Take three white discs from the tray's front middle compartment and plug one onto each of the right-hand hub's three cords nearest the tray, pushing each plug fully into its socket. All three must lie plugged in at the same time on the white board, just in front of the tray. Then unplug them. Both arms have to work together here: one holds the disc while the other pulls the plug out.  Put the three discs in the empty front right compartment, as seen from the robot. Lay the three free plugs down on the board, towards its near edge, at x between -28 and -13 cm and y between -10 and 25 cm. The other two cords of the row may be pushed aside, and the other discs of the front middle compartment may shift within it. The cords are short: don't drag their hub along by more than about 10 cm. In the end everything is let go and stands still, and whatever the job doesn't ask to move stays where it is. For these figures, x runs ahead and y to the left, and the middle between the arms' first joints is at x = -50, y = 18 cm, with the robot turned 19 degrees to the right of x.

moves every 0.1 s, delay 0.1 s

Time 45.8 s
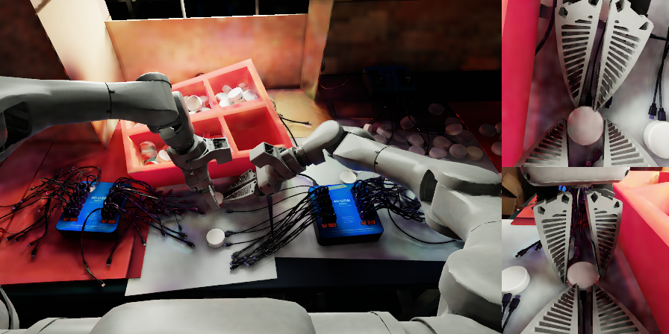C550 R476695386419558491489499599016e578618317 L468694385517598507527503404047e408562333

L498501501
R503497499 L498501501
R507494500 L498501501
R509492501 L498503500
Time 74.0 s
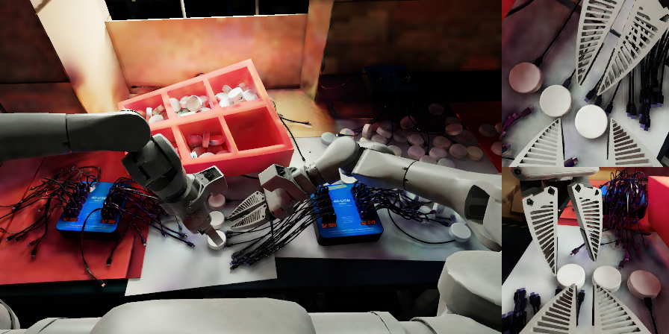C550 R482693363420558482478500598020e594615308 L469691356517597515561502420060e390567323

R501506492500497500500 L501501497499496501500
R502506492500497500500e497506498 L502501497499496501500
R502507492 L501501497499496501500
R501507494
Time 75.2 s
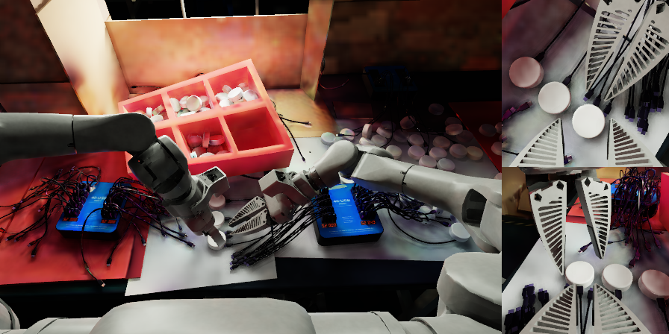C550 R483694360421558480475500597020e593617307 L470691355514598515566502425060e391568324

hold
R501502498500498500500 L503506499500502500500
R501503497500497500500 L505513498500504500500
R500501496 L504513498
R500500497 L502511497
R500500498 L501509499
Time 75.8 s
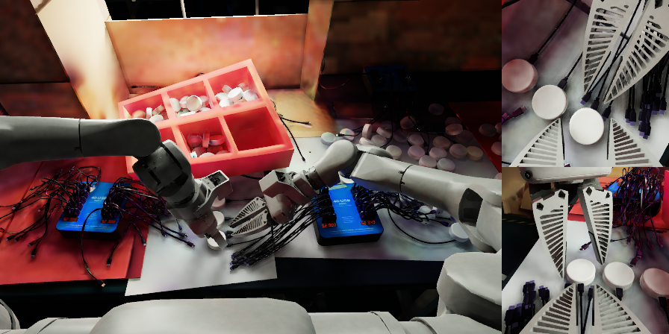C550 R483695359421558478473500596020e592617308 L471695355514598515564502423060e393570326

R500500498 L501509499
R500500498 L501506500500500500492
R500500498 L501503499500500500492
R500500498 L501501500500500500484
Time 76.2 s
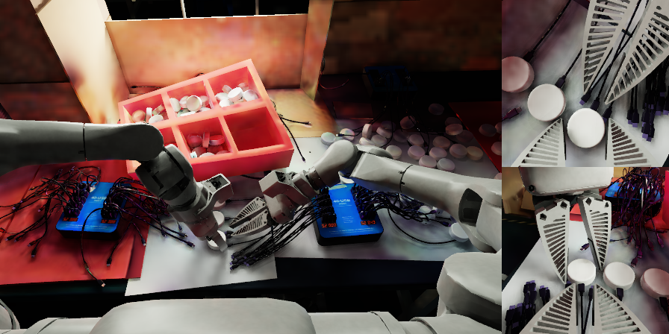C550 R483695359421558478473500596020e592617308 L471697355514598514564502423053e393571326

L500501500500500500484
L500501500500500500484
L500501500500500500492
L499500500500500500492
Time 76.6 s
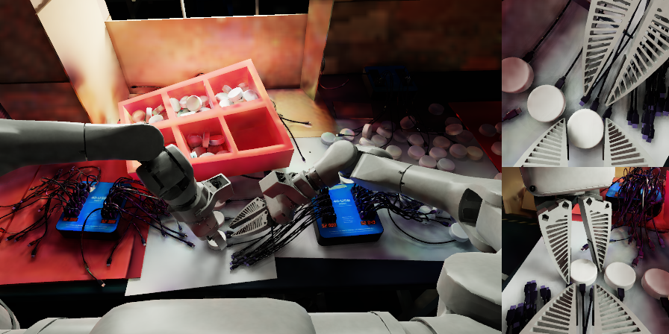C550 R483695359422558478472500596020e592617308 L471697355514598514564502423047e393571326

L499500500500500500492
L500501499
L500501499
hold
R495501498 L500495500
R491502495 L500489500
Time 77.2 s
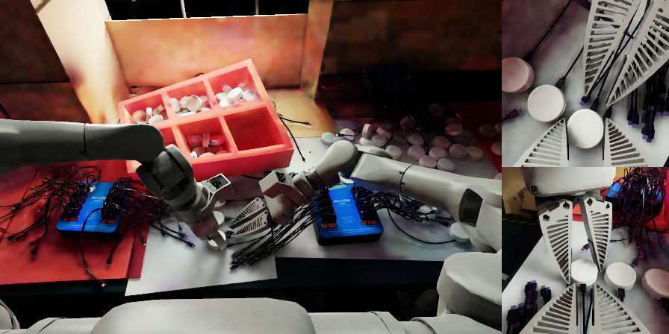C550 R483695359421558477472500596020e592617308 L471697355514598514564502423047e393571326

R491502496 L500491500
R493502498 L500495501
R497502500500500499492 L500497500
R499502501500500499492 L500498500
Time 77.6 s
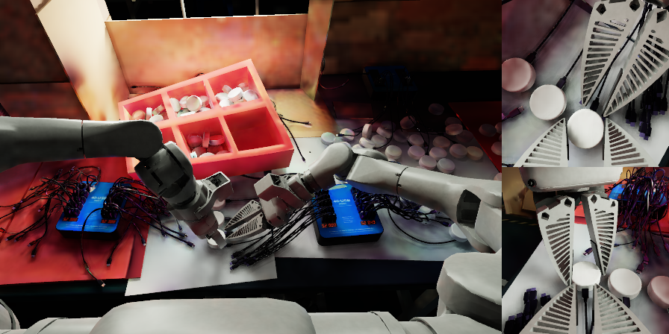C550 R480696357421558477472499596018e592617308 L471695355514598514564502423047e393570326

R500501502500501500489
R500500502499501500491
R500500501499500500493
R500500501500500499495
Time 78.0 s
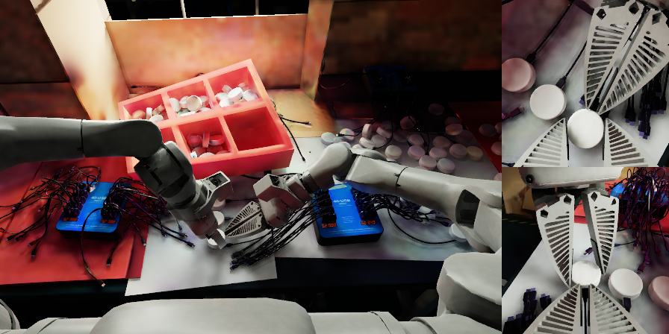C550 R479696357422558477472500596008e591618308 L471695355514598514564502423047e393570326

R501500501500500499495
hold
hold
R505500502
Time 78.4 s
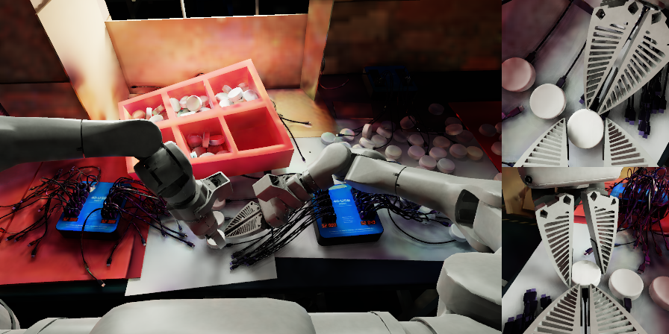C550 R479696357422558477472500596008e591617308 L471695355514598514564502423047e393570326

R508500503
R507500503
R507501503
R507501503
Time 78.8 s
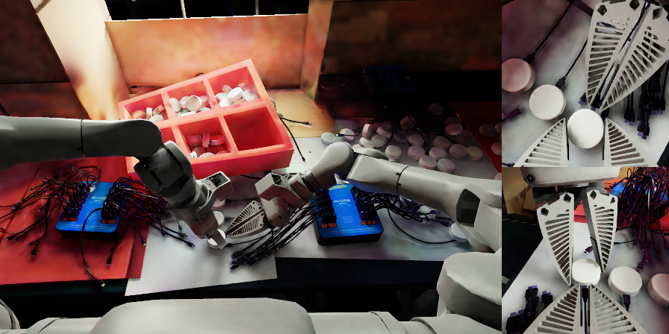C550 R481696357422558477472500596008e592617308 L471695355514598514564502423047e393570326

R505499502
R505499502
R505498503
R504498503
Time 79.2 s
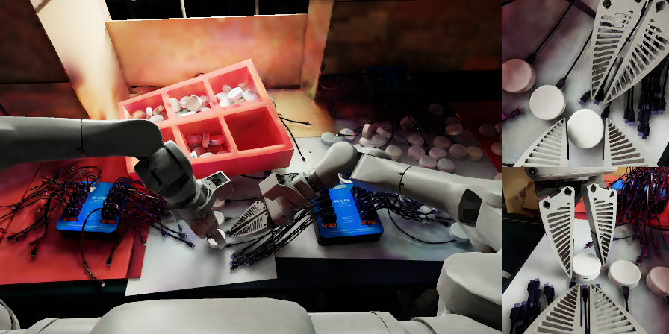C550 R484697358422558477472501596008e592617307 L471695355514598514564502423047e393570326

R502498502
R500498502
R499498502
R499497501
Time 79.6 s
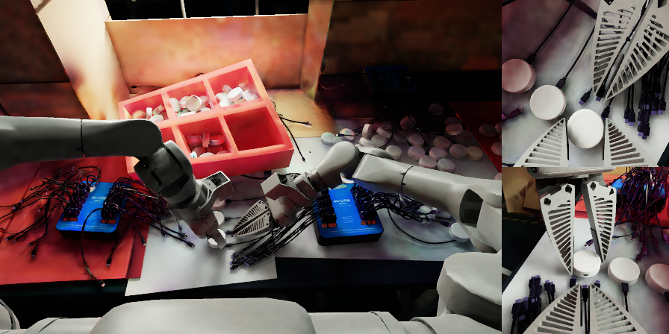C550 R485697358422559477472501596008e592617307 L471695355514598514564502423047e393570326

R499497501
R499498501
R499498501
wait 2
R502496498 L500485503
R504493496500499500492 L501470506501499500490
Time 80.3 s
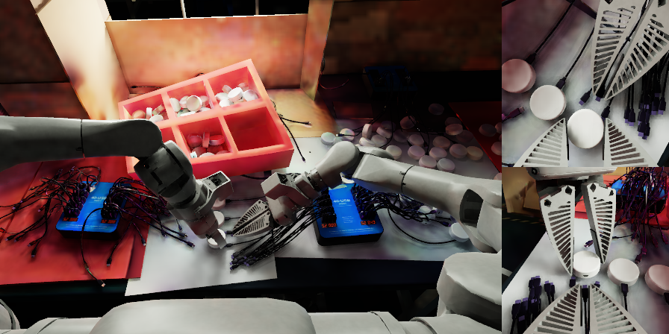C550 R485696358422558477471500596008e592617307 L471694355514598514564502423047e393569326

R504495498 L502473506
R504497497500499499492 L503476512502496498490
R504497495 L505473517502494498490
R506498495 L506468523504493497490
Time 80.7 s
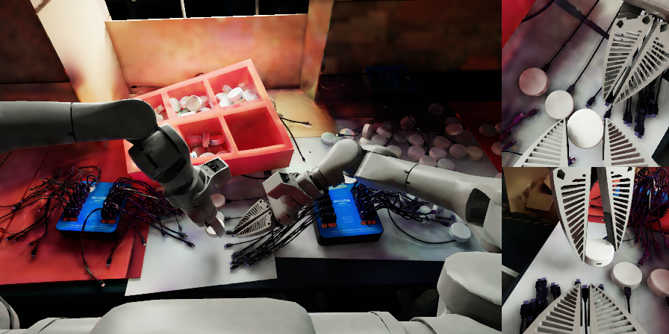C550 R486694356422558475470500595008e594616307 L471684359514598516567503426047e392564325

R505500497500500499492 L505478517503495498490
R506501496500499498492 L505478516502495498490
R507501493500498498492 L506474519502494498490
R509502491500498498492 L507469525504493497490
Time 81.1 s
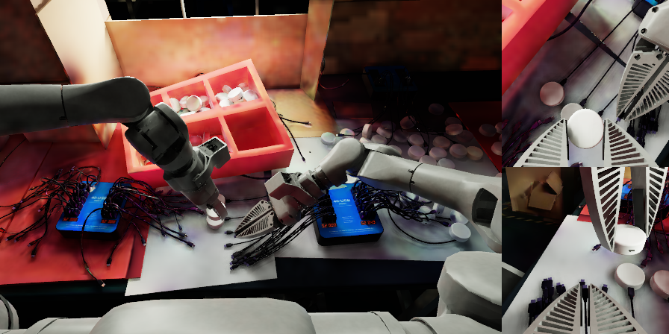C550 R487692355423559475468499595008e596614306 L473675365515597521573504432047e392559324

R507503493 L506479517503495498490
R507502493500499498492 L507482519502495498490
R508502491500498498492 L509479524503493497490e509483502
R509503491500498498492 L511476530504492497490e511480502
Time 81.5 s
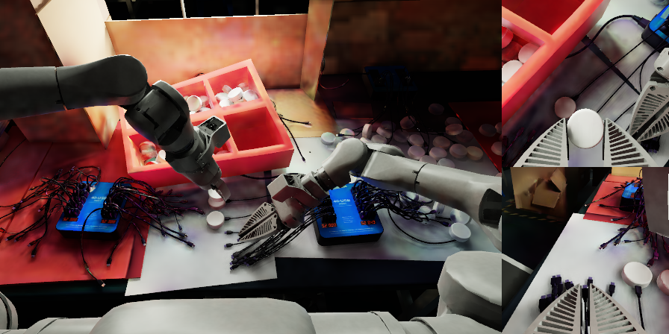C550 R489692352425560473466499594008e597613305 L474667374515595526578505438047e393554324

R507503494 L509482520502495498490
R507503493500499498492 L510488521502496498490
R508503491500498498492 L512490526502494498490
R509503490500498498492 L515488531503493497490
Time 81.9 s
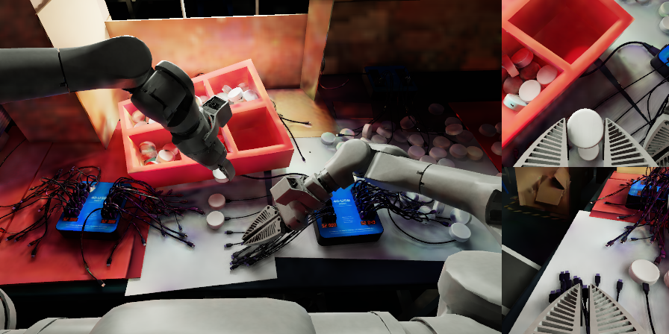C550 R492692349426561472464500593008e599612303 L477660384515594531583505445047e397550325

R506502493 L512490521502495498490e514488504
R506502493500499499492 L512495521502495498490e516489505
R508503492500498498492 L516494529503495497490
R509503490500498498492 L518496533503494497490
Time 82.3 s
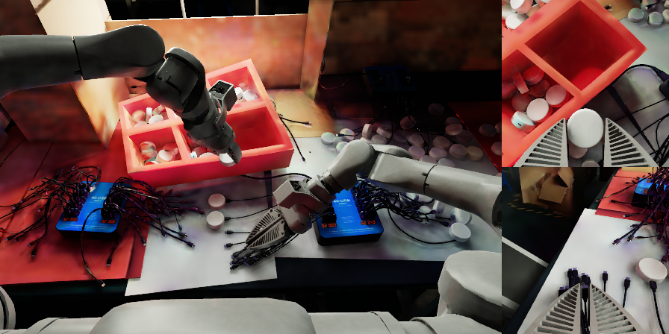C550 R494693347428563471462500593008e601611302 L481657395514592536588505453047e403547327

R506502493 L513499521501496498490
R507502493500498499492 L514499520501496498490
R507502491e505492499 L517500527502495497490
R508502490501498498492e506491498 L520501531502494497490e527501509
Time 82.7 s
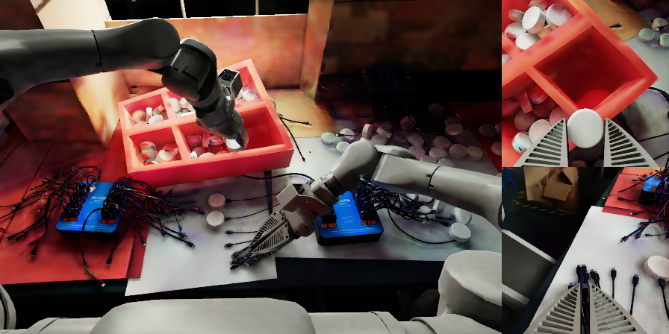C550 R497694343430564469460501592008e602610301 L485657406513590540591505460047e410548331

R504497499 L515501520501497498490e521498505
R505500497501499499492 L515503519502497498490
R508503494500498498492 L516507526503495497490
R509503492500498498492 L517512529502494497490
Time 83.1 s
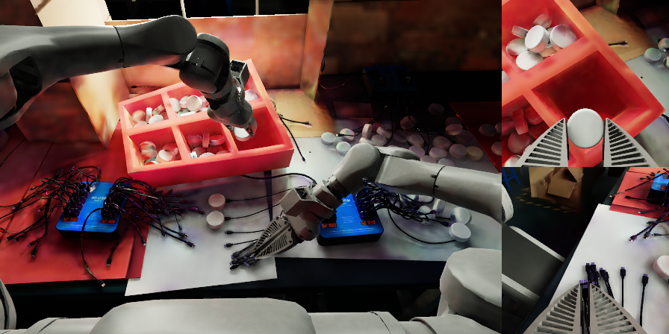C550 R499693341431565468458500591008e604608300 L490658417513589545594504466047e419549334

R507504493 L516522522501496498490
R505507494 L514530516
R503506495 L510526508
R502508496 L509527506
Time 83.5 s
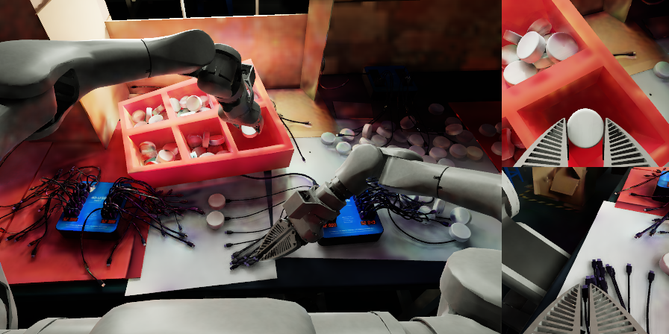C550 R501694339432566467456500590008e604608299 L494666426512587547596503471047e428556337

R501510497 L509533507
R501509498 L508529504
R500507498 L507518501
R501507497 L505512501
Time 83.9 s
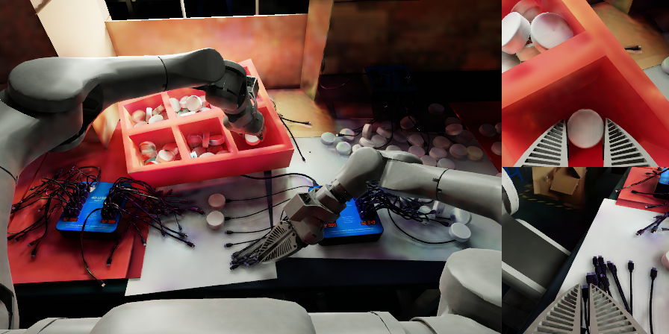C550 R501696339432566467457500590008e604608299 L496676429512588547596503471047e434562338

R501507497 L504509501
R501506497 L504507500
R500504497500500500514e500497502 L503504500499501500514
R500503498500500500508e500496502 L502502499499501500512
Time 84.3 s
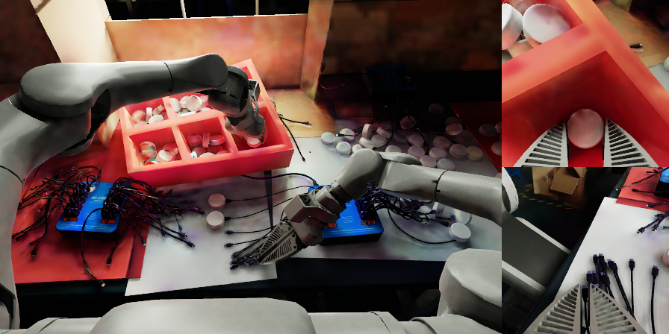C550 R502698338432566467456500590009e604609299 L497679430512588547596502471048e436564338

R499499504501500500506 L502501498500501500509e496505501
R499500501 L502501498e495505501
L501504496
L501502497
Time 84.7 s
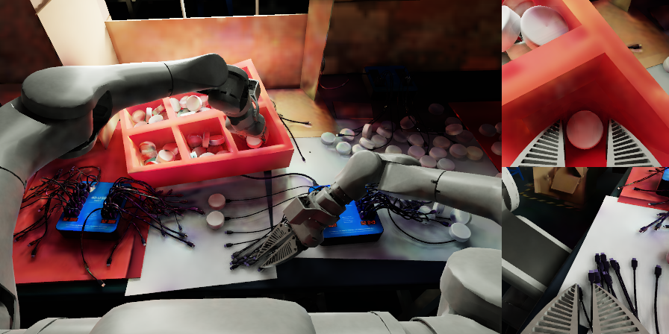C550 R502698338433566467456500590016e604608300 L497679430512587547595503470057e435565338

R500496499 L500486494
R500490499 L497471491
R501488500 L494462493
R502492500 L495473496
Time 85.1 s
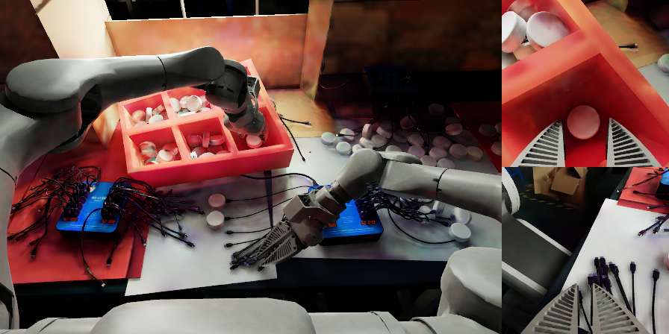C550 R501695338432566467456499590016e604607300 L496673427512588546595502470057e432561338

R499494505499501500506 L494475492
R496493509499502500506 L492472484499501500500
R495493511500503500500 L490467483500502500500
R497495507 L493478491
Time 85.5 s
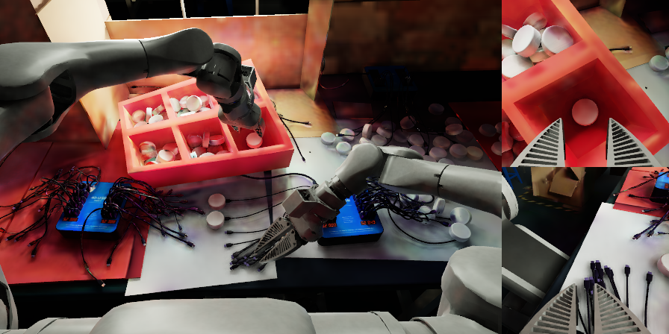C550 R500693340432565468458500591021e605606300 L494663421513588545595502468057e424555336

R496498509500502501500 L491489485499505501500
R494500514500504501500 L489494473497509502500
R492501515500504501500 L486494468497510502500
R495502509 L489495481499507502500
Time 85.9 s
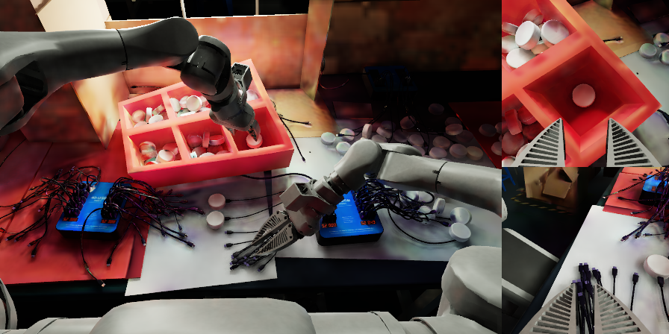C550 R498691345429565471461499592021e604606301 L490659412515590541592503460057e417550333

R495503509499503500500 L489497481499507502500
R493502512499504501500 L488499473498509502500
R492502514499504501500 L485500468497509503500
R495503508 L489499480498506502500
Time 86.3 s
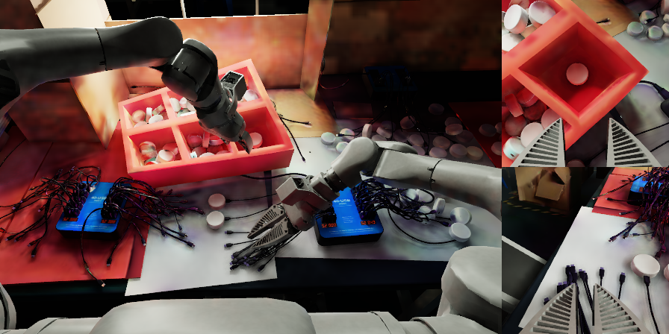C550 R496691350427564474465499594021e602607303 L486659401516592536586504450057e410548331

R495503509499503501500 L489500480499507502500
R494503512499504501500 L486503473498510502500
R492502514499504501500 L485505468497512503500
R494502509 L489502481498507502500
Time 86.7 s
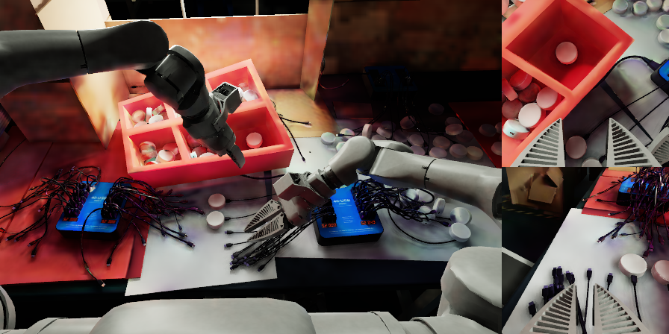C550 R493692354425562477469499595021e600609305 L481660391518594530579505439057e404547328

R495503509499503500500 L489506482498507502500
R493503512499504501500 L486512477498510503500e486511496
R492503514499504501500 L485515472497511503500e485512496
R492503514499504501500 L486523475496510502500
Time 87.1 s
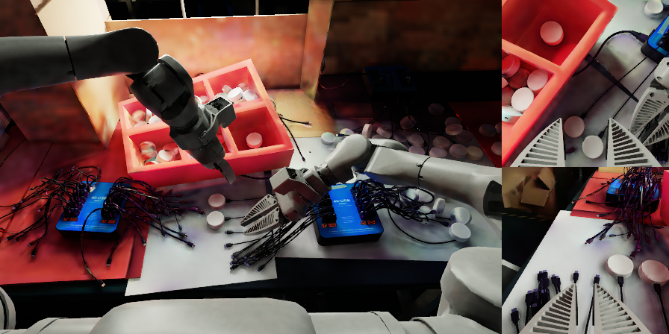C550 R490692359424561480474499596021e598610307 L476663381517595524571505430057e399548326

R492502514499504501500 L486527481497510502500
R492503514499504501500 L487529482497510502500
R495503509 L493518488498506502500
R495503509499503500500 L494519491498505501500
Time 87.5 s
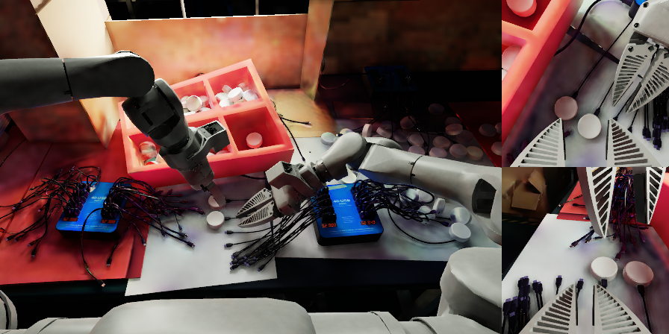C550 R487692365422560483478499598021e595612309 L471674373517597517560504420057e396554326

R494503511499504501500 L494524493498506501500
R494503510499503501500 L494524491498506502500e504506504
R495503508499502501500 L494520494499505502500e505502503
R496501505 L500507502
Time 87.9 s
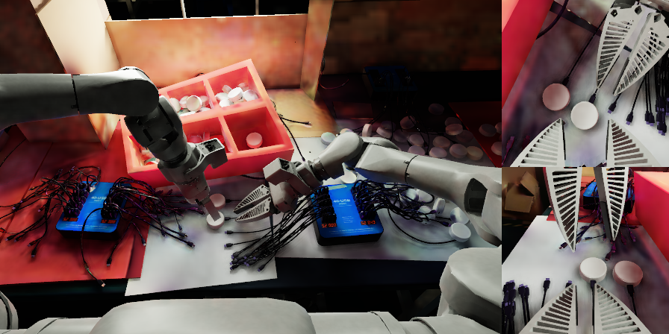C550 R485693370420559486483500598021e593613310 L467683369515598512554502416057e397557327

R496502502500501500500 L502506503
R495503501e497506498 L502509503
R495504501e496507498 L501511501
R498508496 L501509502
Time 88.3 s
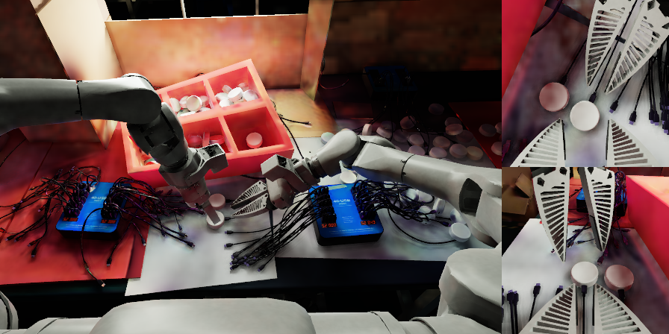C550 R483692372419558488484499599021e592614310 L467686369515598512553503415057e398558327

R499506498499501499500 L501507503e504499502
R500505500 L501506503e504497502
R499504500 L503501506
R499504500 L503502505
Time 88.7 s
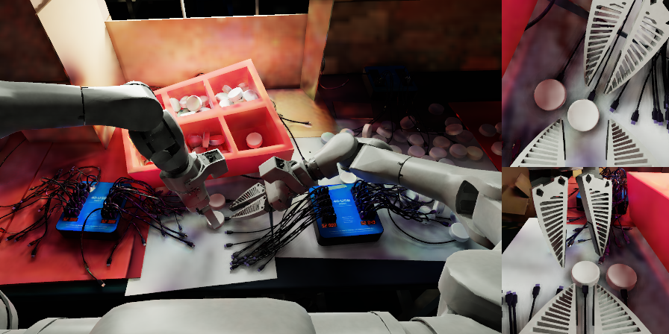C550 R482694372419558488485500599021e591615310 L467690369515598512553502415057e399559328

R499504501 L501504504
R500504501 L501504504
R500503499 L501502503
R501503499 L501500503
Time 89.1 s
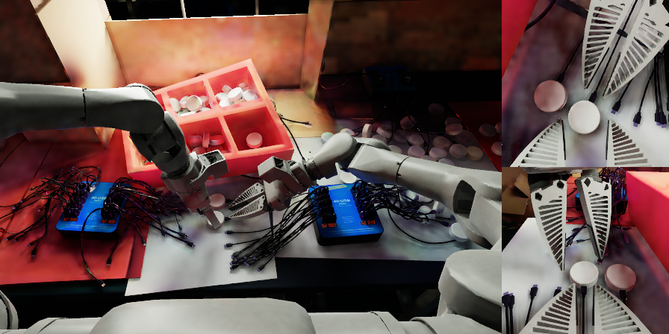C550 R481694372419558488485500599021e590616311 L467691369515598512553502415057e399559328

R501503499 L501500503
R501503499 L501500503
R501502499 L501500503
L501499502
L501499502
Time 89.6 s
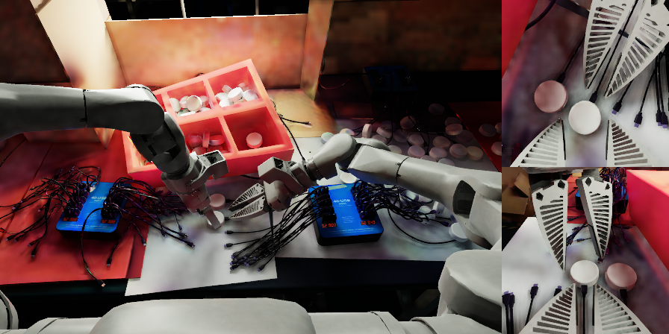C550 R482695372420558488485500599021e590616311 L467691369515598513553503415057e399559328

L501499502
hold
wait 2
R500502500500501501500 L502506501500501500500
R500503500500502501500 L503513501500502500500
